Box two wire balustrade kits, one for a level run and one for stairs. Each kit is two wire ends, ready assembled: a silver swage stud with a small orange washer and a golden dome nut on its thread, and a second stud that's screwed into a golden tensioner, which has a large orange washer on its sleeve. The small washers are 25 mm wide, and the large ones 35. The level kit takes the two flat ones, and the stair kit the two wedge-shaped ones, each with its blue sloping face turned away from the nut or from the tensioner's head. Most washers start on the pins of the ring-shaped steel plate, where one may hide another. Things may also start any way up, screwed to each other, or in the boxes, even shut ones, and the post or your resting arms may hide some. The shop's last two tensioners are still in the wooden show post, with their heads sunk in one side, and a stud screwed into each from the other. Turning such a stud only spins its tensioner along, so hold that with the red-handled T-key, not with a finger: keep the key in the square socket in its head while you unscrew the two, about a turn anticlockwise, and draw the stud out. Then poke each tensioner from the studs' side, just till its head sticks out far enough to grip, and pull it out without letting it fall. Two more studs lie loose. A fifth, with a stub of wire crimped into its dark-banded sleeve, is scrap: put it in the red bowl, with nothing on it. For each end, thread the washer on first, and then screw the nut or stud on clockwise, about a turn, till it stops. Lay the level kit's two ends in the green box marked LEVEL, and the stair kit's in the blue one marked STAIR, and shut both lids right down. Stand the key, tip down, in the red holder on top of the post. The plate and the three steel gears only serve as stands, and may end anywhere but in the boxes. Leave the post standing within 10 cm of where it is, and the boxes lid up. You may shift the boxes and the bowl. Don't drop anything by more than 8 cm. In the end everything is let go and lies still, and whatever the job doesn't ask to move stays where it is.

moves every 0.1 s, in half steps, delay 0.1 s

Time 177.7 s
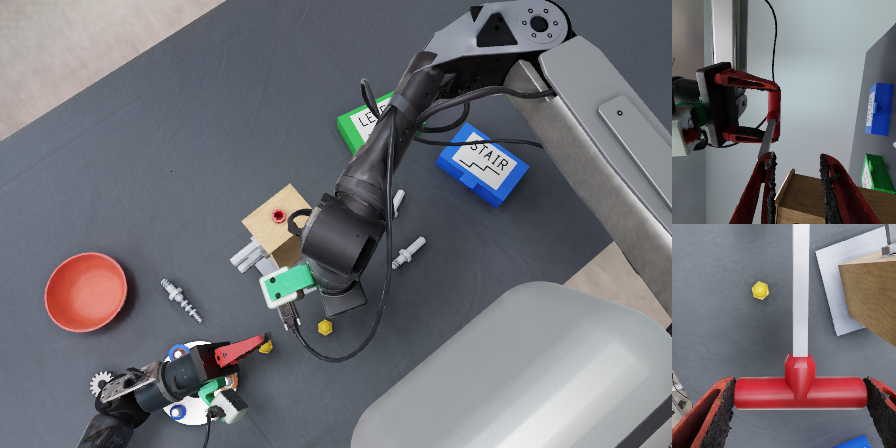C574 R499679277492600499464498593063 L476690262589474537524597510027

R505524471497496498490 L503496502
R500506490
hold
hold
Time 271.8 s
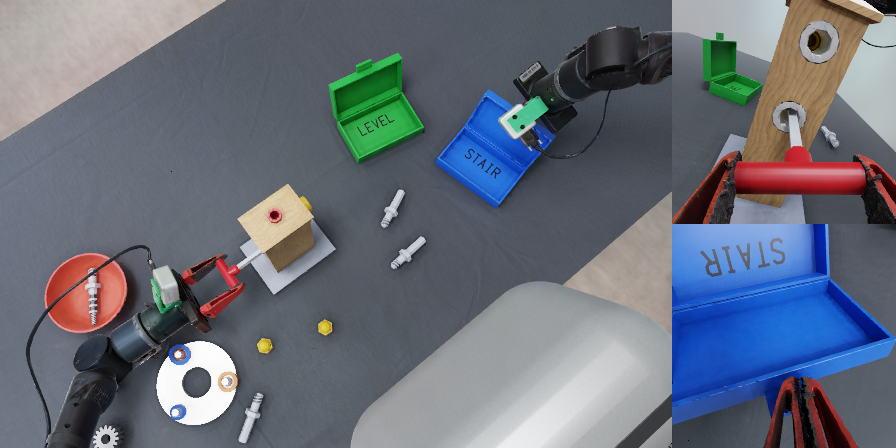C574 R581703357483596521437473573000 L458706287582497558554467422064

L476496492
L494494501
L502492504
L500492503
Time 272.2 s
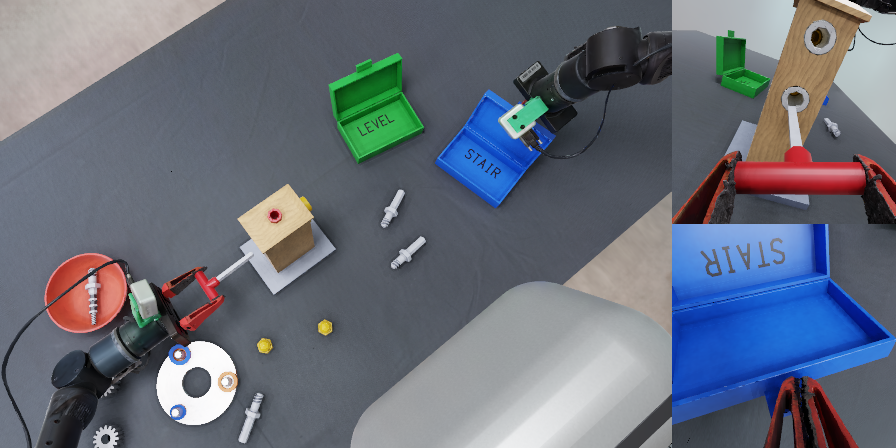C574 R581703357483596521437473573000 L452706284580499559556467424064

L499492504
L500494503
hold
hold
hold
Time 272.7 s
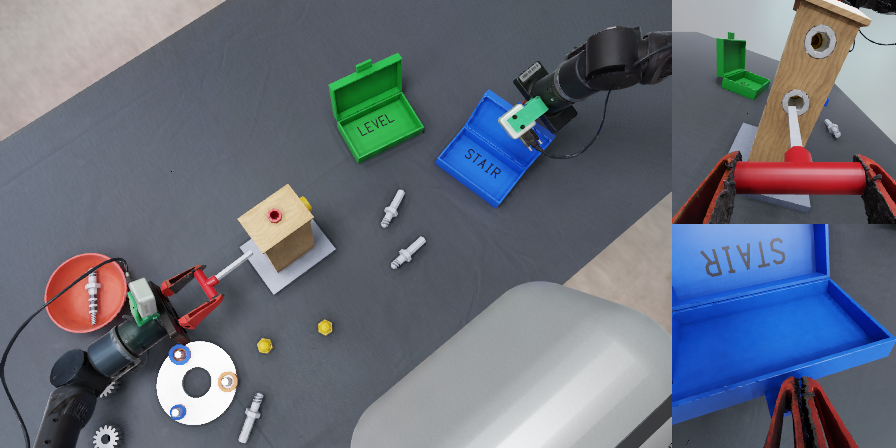C574 R581703357483596521437473573000 L452706284581499559556468424064

L495472494496504512490
L489446489495510526490
L484398495495518546490
L482372501492522560490
L497350508496526565490
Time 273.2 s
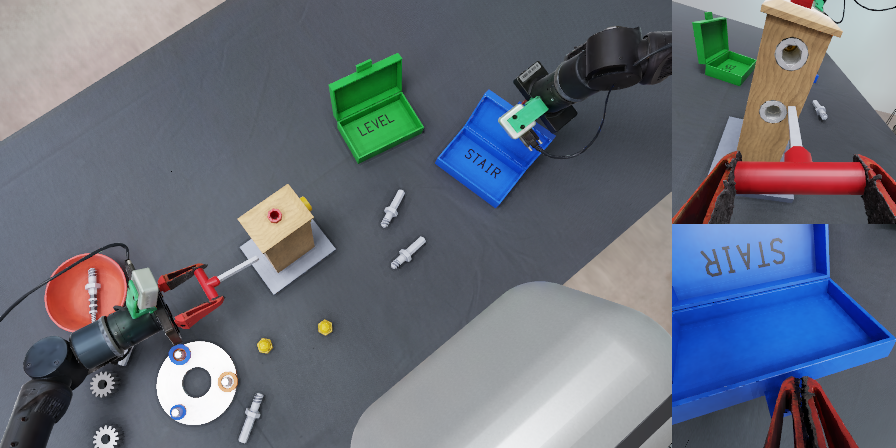C574 R581703357483596521437473573000 L453695282585520548552473419064

L501350511494528566490
L507352513494530566490
L507352513496530565490
L515366519495528559490
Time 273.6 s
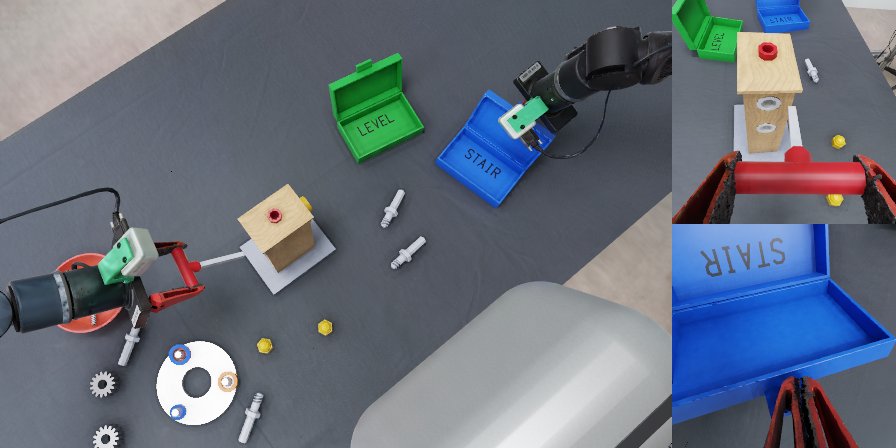C574 R581703357483596521437473573000 L453668284575560530545488411064

L520380523496524555490
L532410527496520545490
L538428529496518538490
L544456534496516532490
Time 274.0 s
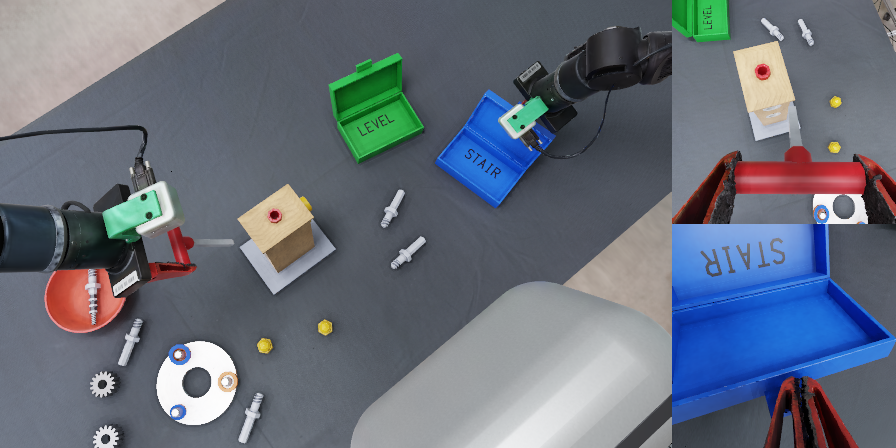C574 R581703357483596521437473573000 L458647287553583516533497406064

L549474538495514529490
L563490546494516534490
L573500553492520540490
L575516550492520537490
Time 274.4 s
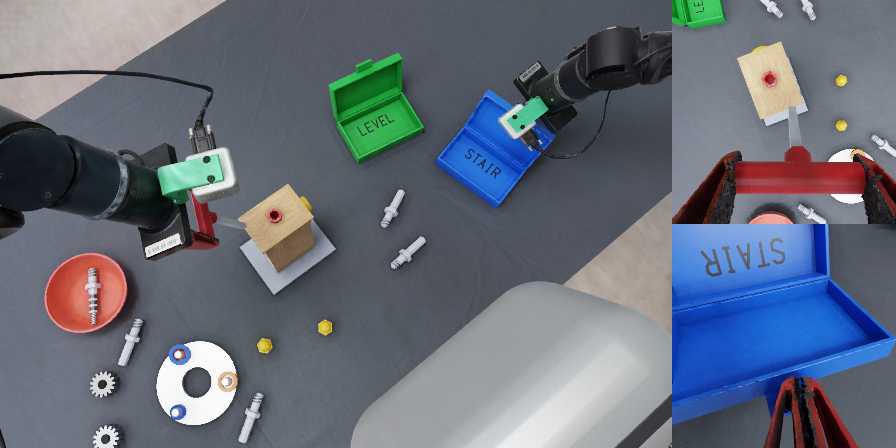C574 R581703357483596521437473573000 L466643294534594508524499403064

L570528544492518534490
L554538531492516530490
L541544526495514526490
L529544515495510516490
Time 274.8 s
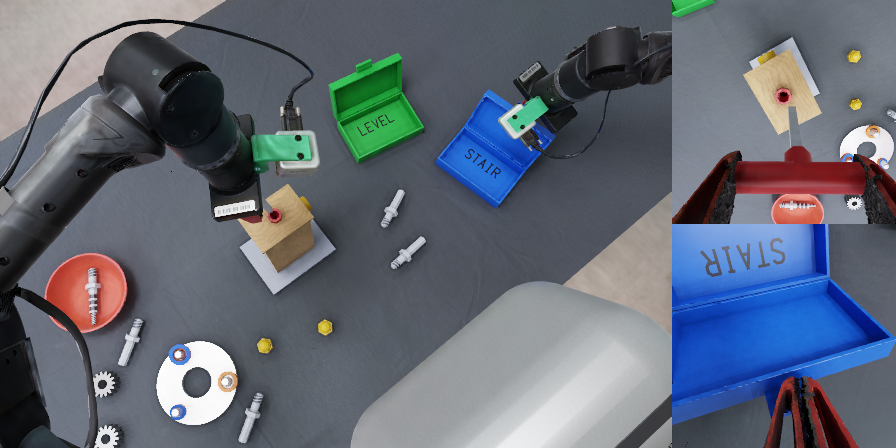C574 R581703357483596521437473573000 L477648302510599501512499401064

L521540509494508511490
L508530503496502505490
L502526501
L499516502
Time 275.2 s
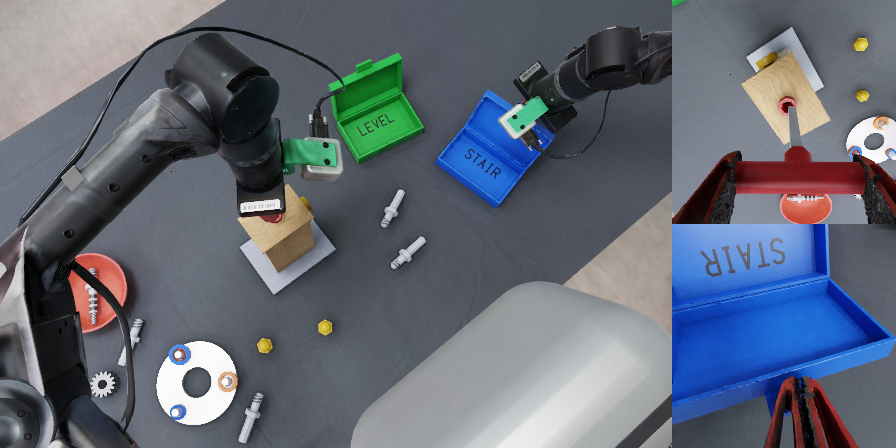C574 R581703357483596521437473573000 L480654303503600498508498400064

L499510502
L499504502
L500504500
L500504500
L499504502
L499504502
hold
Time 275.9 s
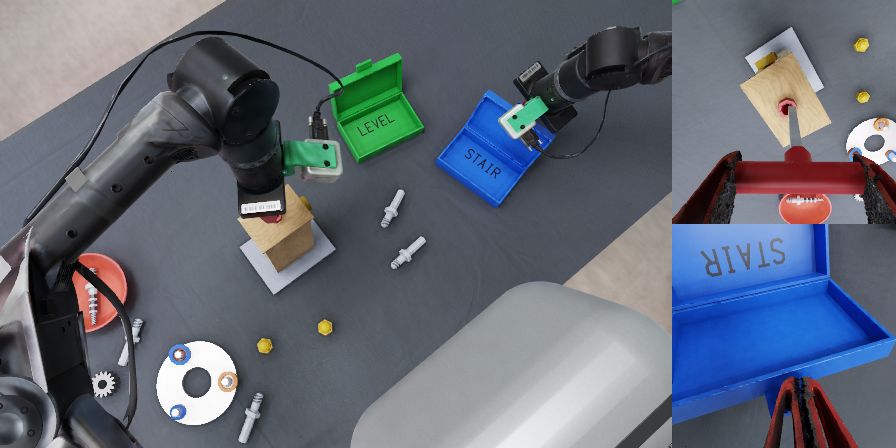C574 R581703357483596521437473573000 L480655303503600498508497400064

hold
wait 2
L493510502502500501490
L487520507499500504490
L490518503
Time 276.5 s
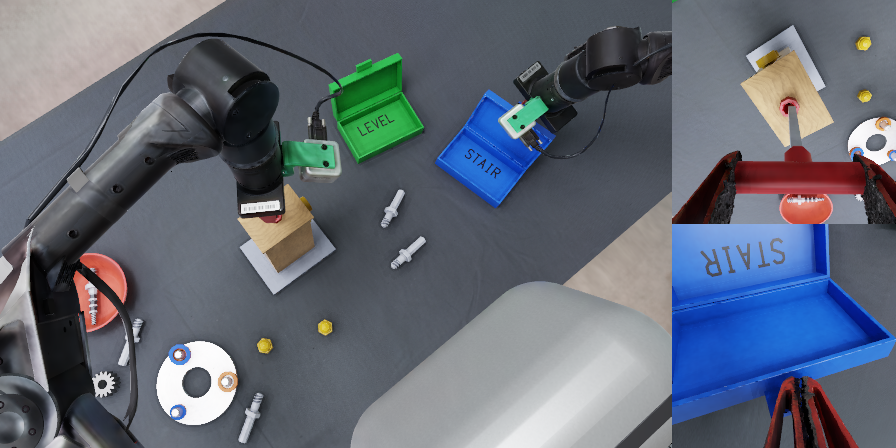C574 R581703357483596521437473573000 L480656304502600498509498400064

L497508500
L497502498
L496504499
L497504498
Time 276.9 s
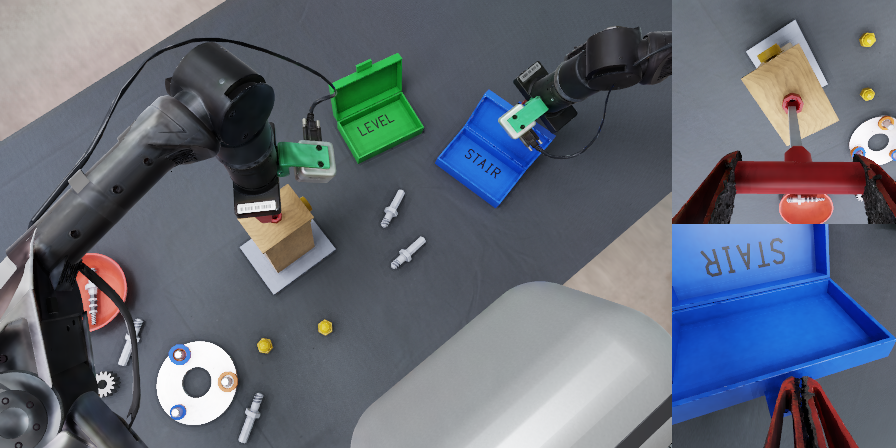C574 R581703357483596521437473573000 L478658304502600498510498400064

L500504497
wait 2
L506496499
L510490497501502498490
L508490499
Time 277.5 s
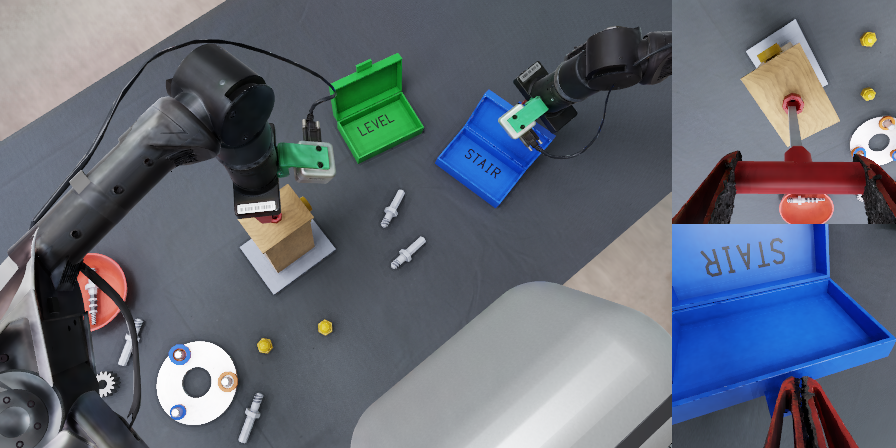C574 R581703357483596521437473573000 L478658304502600498509497400064

L503492500
L497498500
L493504500502498501490
L496504499
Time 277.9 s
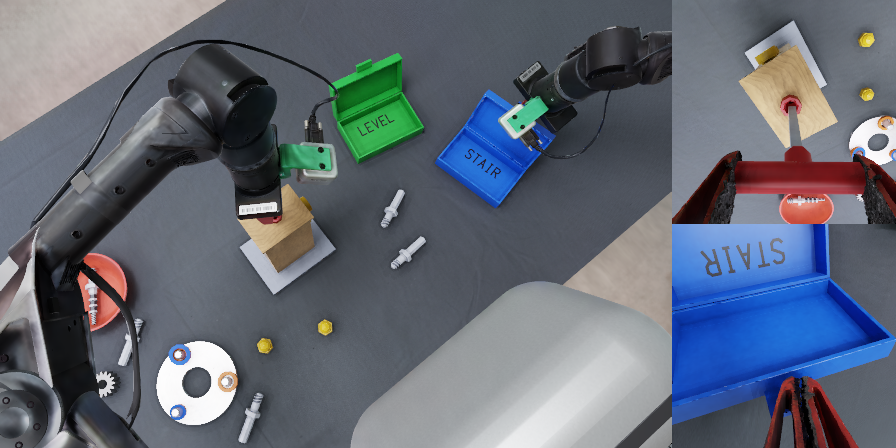C574 R581703357483596521437473573000 L479658304502600498509497400064

hold
hold
hold
L504496501
L508492503
L506494505
L503496502
L500500500
L497504500
L499504502
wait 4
L504496501
L508490503
L506490502
L505494504
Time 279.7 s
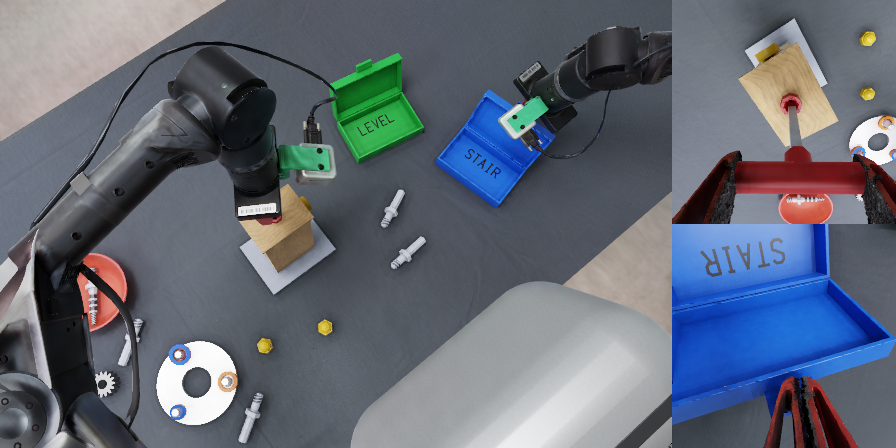C574 R581703357483596521437473573000 L478659304501600498509498400064

L499500502
L497504500
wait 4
L500506500
L500512500
L500518500
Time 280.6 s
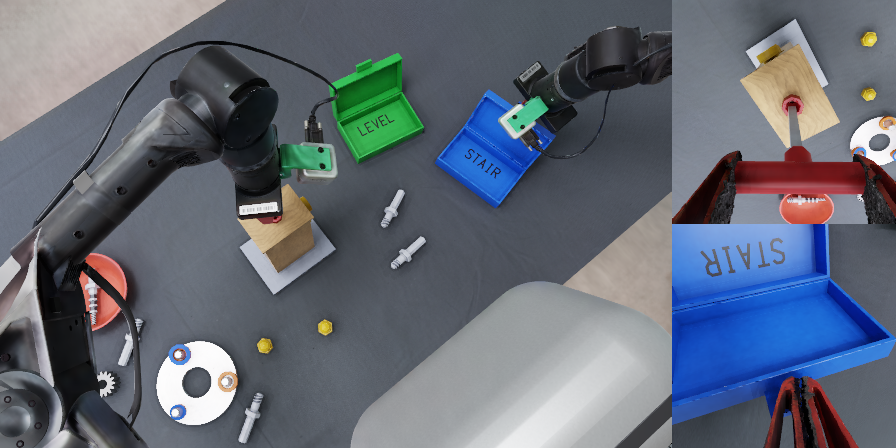C574 R581703357483596521437473573000 L479659304501600498509498400064

L503520500
L502514501
L503506500
hold
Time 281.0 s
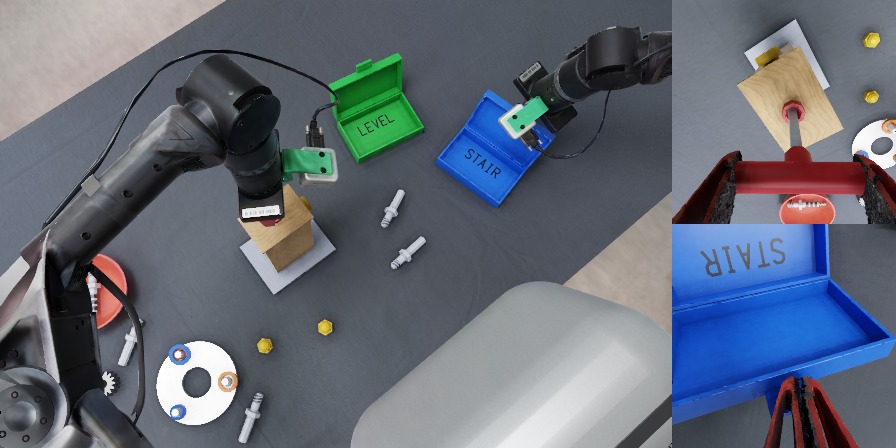C574 R581703357483596521437473573000 L479662304501600498509498400064

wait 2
L500512500
L500526497
L500522497
L501510498
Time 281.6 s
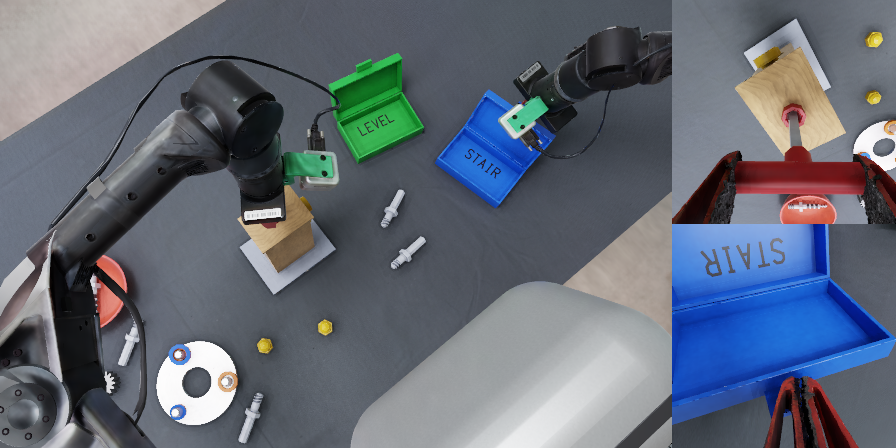C574 R581703357483596521437473573000 L479665304501600498509498400064

L500500500498500499518
L500500500498500499518
L499500502500500500513
hold
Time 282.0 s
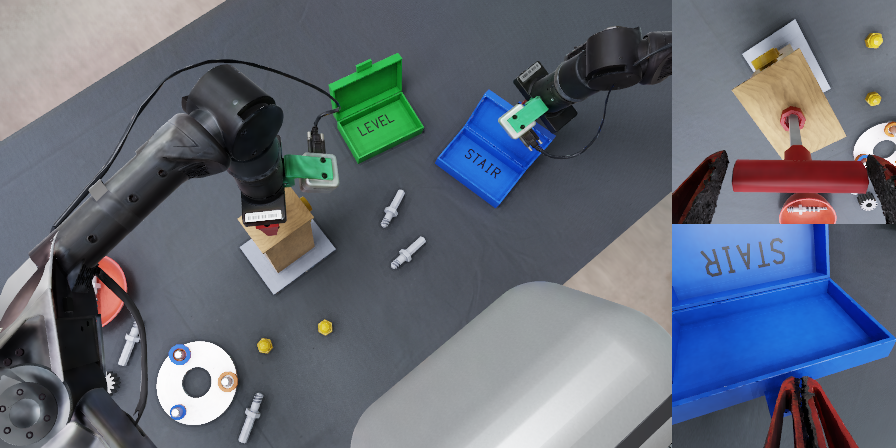C574 R581703357483596521437473573000 L479665304501600498509498400079

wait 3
L500464500
L500428500
L498438503
L496468505
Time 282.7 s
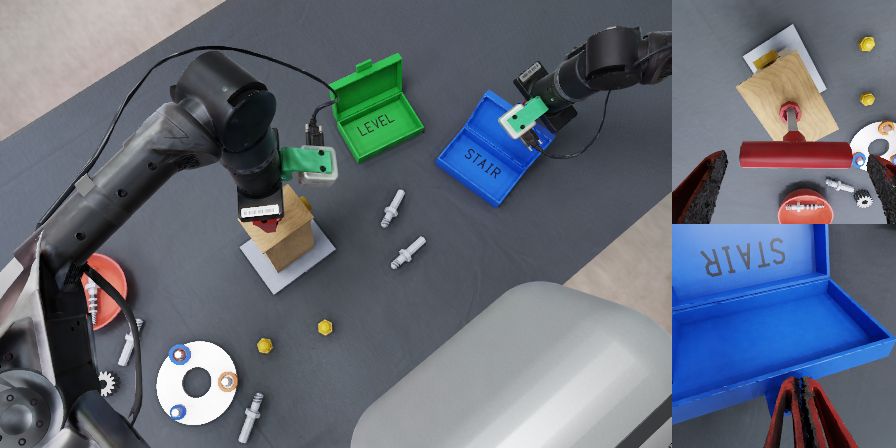C574 R581703357483596521437473573000 L479659304503600498509498400080

hold
hold
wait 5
R488478486501500506500 L490474480
R475454473503502512500 L480448457
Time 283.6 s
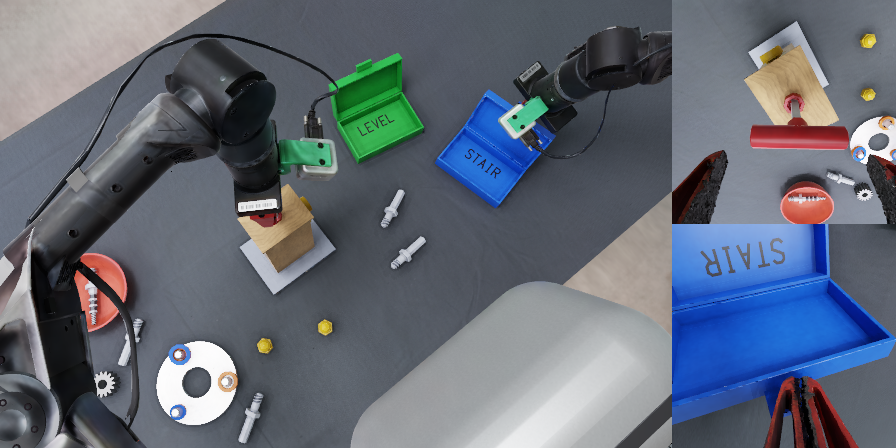C574 R581703357482596521437473573000 L479656304502600498509498400080

R450454467506508532500 L464438432502502501500
R436466468506514548500 L448442417
R419482458495514559540 L439464395503500502467
R407492447486512565540 L435476382504500501467
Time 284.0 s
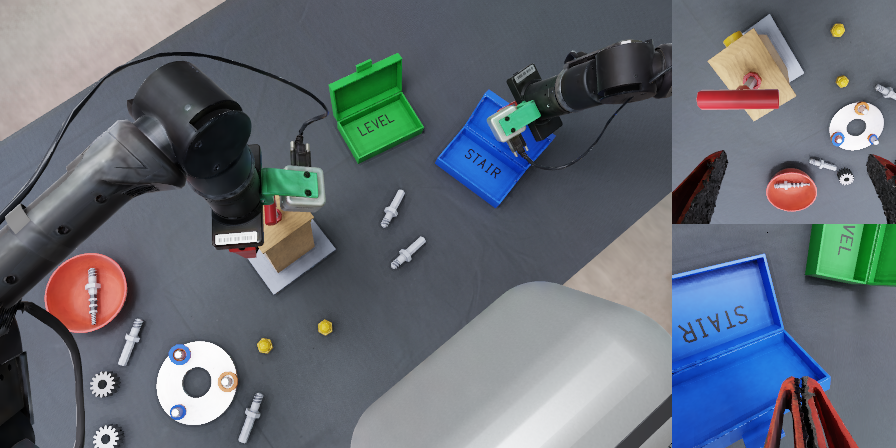C574 R568694351459588525451456575005 L474647290502600497506497400074

R400500443476508565530 L434492376503500500480
R396506438468502561510 L435500382504500501500
R395510440459496557500 L449516403
R391512439455488556500 L458528423
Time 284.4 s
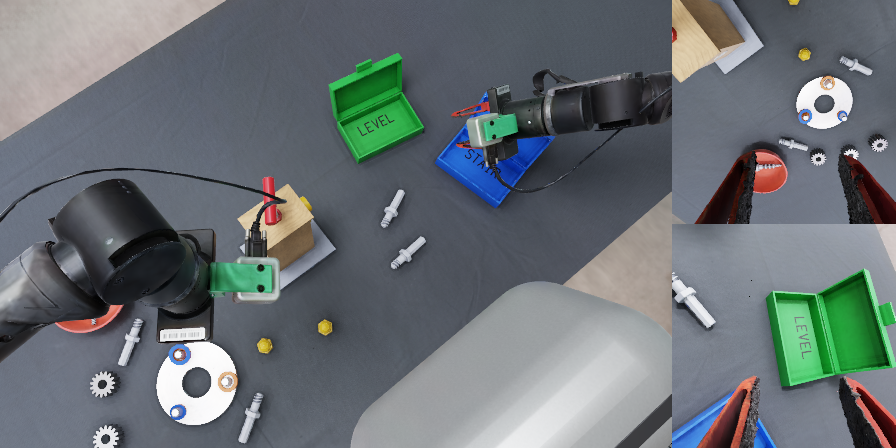C574 R547691341424563515479454586039 L463647267500600497504497400048

R388510439453482552500 L469548441
R386510435453472547500 L477564452501500498500
R382508434452466543500 L483594459
R378508432454456540500 L487616465500502497500
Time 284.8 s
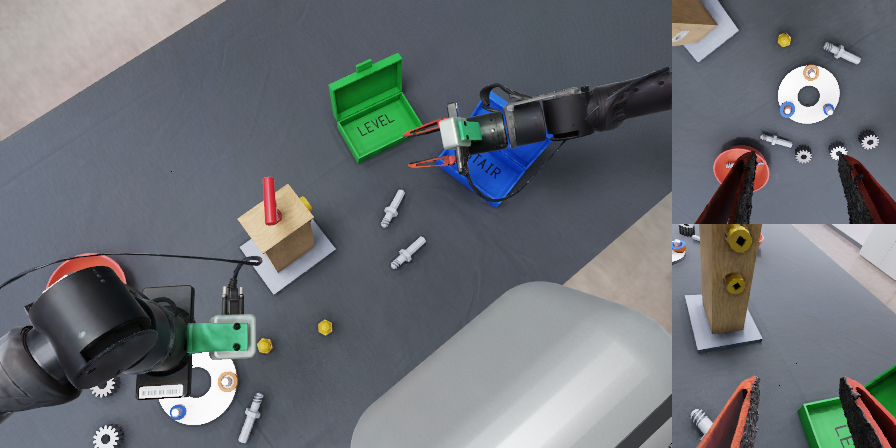C574 R526689331406531489481477596039 L457656256499600499504499400048

R378504432464448530500 L490636467498502496500
R376498432466446524500 L493642470500502497500
R395494442477454517500 L496646469500502497500
R414492454484464511500 L497646468498504496500
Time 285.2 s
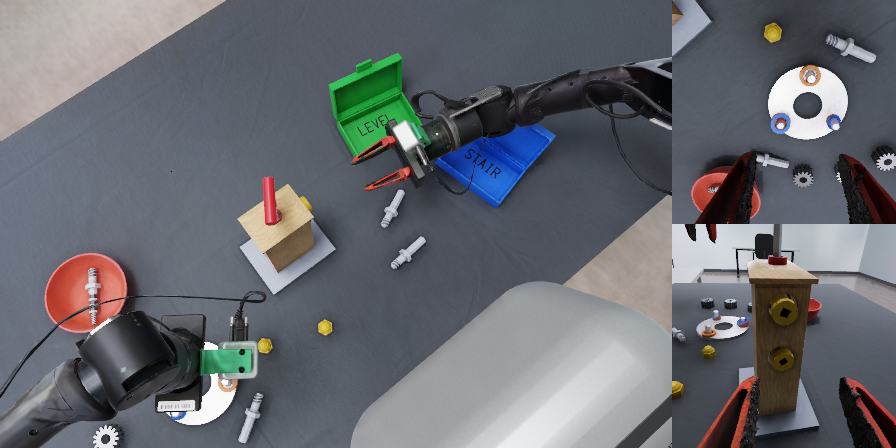C574 R507691321411506455454497589039 L454681252498600500501500400048

R441494465494474505500 L496644466
R457496477498484503500 L494640468
R471494482499492502500 L495614474500498497500
R477496485 L497588478
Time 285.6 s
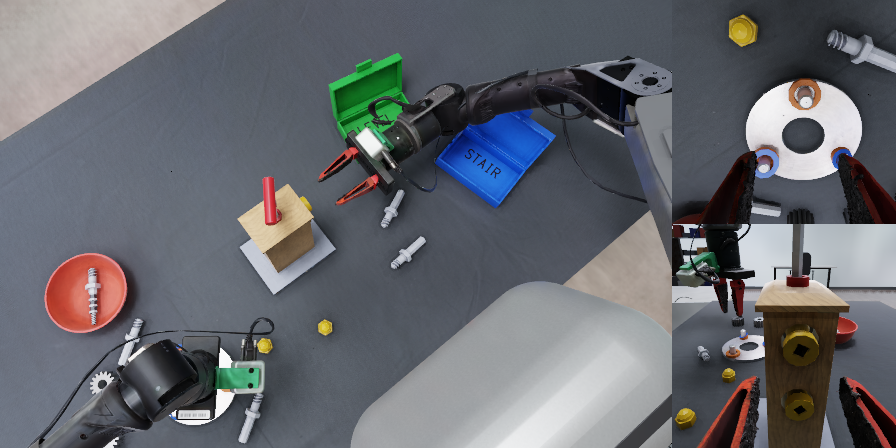C574 R497690315419500441441500581039 L453707247499600500499500400048

R487498490 L499558484498500499500
R494500495 L499540492
L504530498
L504524501
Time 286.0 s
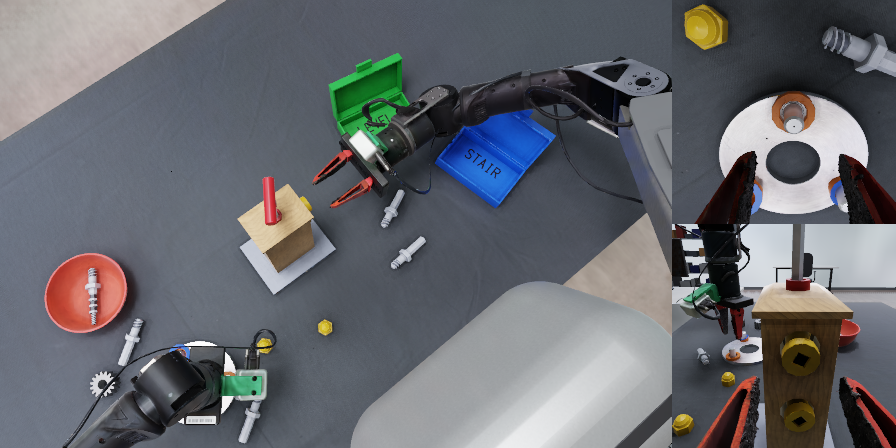C574 R495690314420500441441500580039 L452718245499600499499499400048

L504514501
L503506502
hold
hold
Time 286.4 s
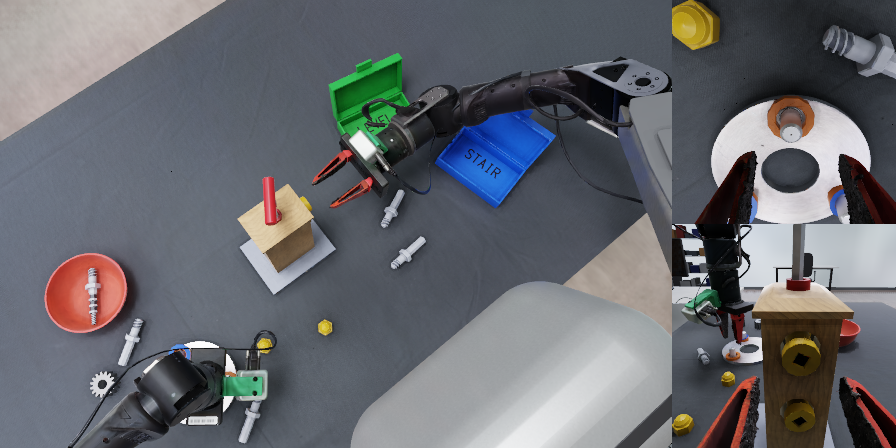C574 R495690313420500441441500580039 L452720244499600499499499400048

R477500490508500506500 L509522505503498500500
R456498481516500512500 L515542507504496498500
R456496472508498509500 L517550501
R466494472 L510546500500496497500
R484498485 L504534501
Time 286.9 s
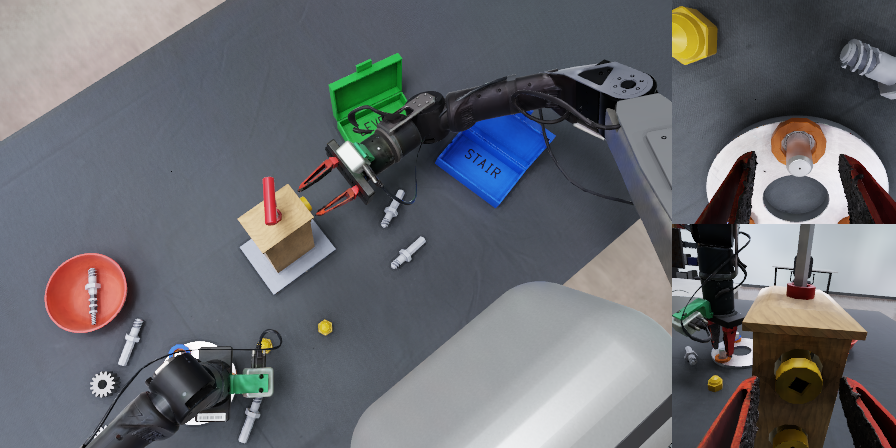C574 R489690310420500440441492580039 L454727245500600501501501400048

R494498495 L503526500
L503514500
L503508500
L503508500500498500473
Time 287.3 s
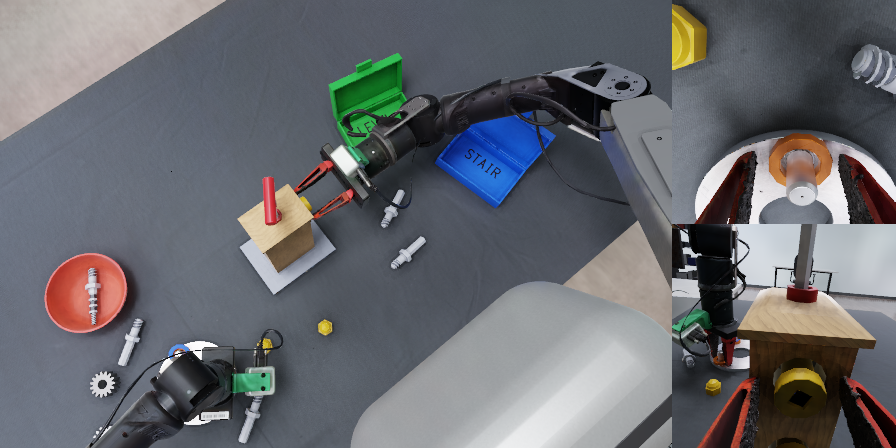C574 R487690309420500440440492580039 L454730245500600500502500400048

L503508500500498500473
L502506504503500500484
L502506507503500500488
L501506506503500500488
